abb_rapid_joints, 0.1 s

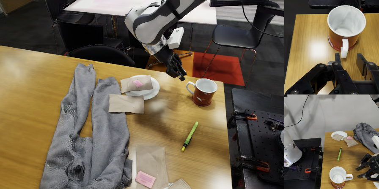R joints -20 41 2 -93 -11 90 -12, 445 -204 116, -70 4 -71, 6 100 0, 34. Camera 475 416 605, 17 -68 -72, -97 -24 0
MoveAbsJ [-20.1,40.9,1.6,-92.9,-11.3,90.2,-11.8], vmax, fine, tool0;
g_MoveTo 34.3;

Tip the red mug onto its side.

MoveAbsJ [-20.7,40.6,1.6,-96.4,-11.3,93.7,-11.8], vmax, fine, tool0;
g_MoveTo 31.7;
